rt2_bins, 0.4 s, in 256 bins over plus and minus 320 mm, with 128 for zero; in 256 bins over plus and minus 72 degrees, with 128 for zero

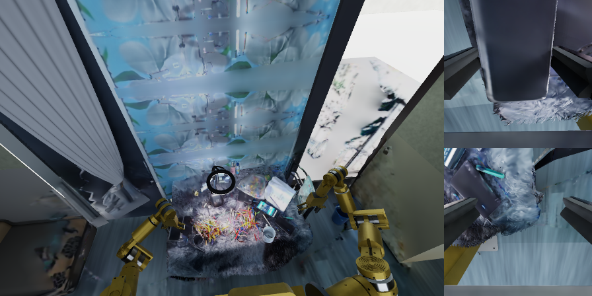R 441 -468 163, 3 0 -100, -1 -100 0, 91. L 467 382 31, -1 1 -100, -13 -99 -1, 79. Camera -58 78 1318, 70 -4 -71, -9 -99 -3

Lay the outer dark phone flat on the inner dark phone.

0 128 128 128 128 128 128 0 131 107 129 128 128 137 54
